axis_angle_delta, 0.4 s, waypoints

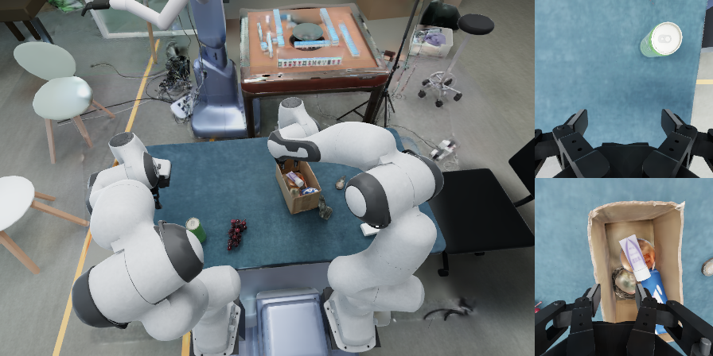R 525 -65 211, -3 -2 -100, 13 -99 1, 42. L 374 440 249, 0 0 -100, -100 -4 0, 85. Camera -181 38 1169, 56 -1 -83, -5 -100 -2

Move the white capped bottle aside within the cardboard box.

right position: -3.3 2.4 -5.8; rotation: 0.11 -0.19 0.98 7.7; gripper: 4.2
left position: 0.0 0.0 0.0; rotation: 0.55 -0.62 -0.56 0.3; gripper: 8.5
